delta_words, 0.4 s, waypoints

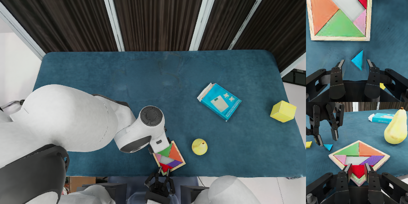R 39 840 30, 28 42 86, 95 -1 -30, 27. L -12 832 175, -1 100 0, -89 -1 -45, 41. Camera 866, -1 91 40, 100 1 0

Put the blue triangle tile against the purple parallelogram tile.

R down 28 near 11 tipnear 5 tipleft 1 close 1 L left 4 down 7 away 2 cw 1 open 1
